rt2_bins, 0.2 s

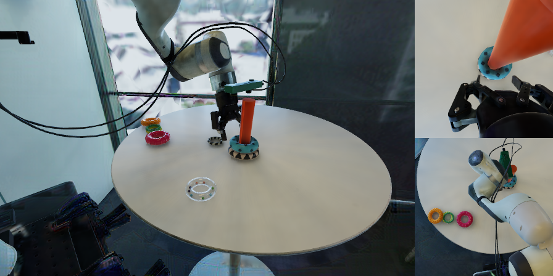R 685 33 45, -5 -37 -93, -100 4 3, 88. Camera 190 -439 394, 55 70 -46, 78 -63 -2

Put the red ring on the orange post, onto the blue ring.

0 128 128 128 128 128 128 1
